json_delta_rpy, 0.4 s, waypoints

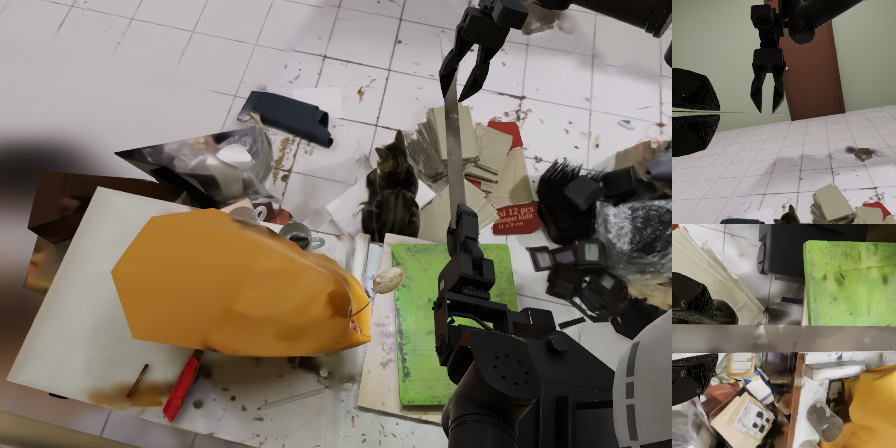R 364 -555 242, 17 49 -86, 98 2 20, 30. L 338 -263 311, 8 -96 -27, 19 28 -94, 2. Camera 481 103 1050, 7 -38 -92, -98 -19 0

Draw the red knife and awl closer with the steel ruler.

{"right": {"position": {"x": 1.0, "y": -0.2, "z": -0.1}, "rotation": {"roll": 0.0, "pitch": 0.1, "yaw": 0.1}, "grip": 0.55}, "left": {"position": {"x": -0.1, "y": -0.7, "z": 0.4}, "rotation": {"roll": 0.0, "pitch": 0.2, "yaw": 0.6}, "grip": 0.00}}
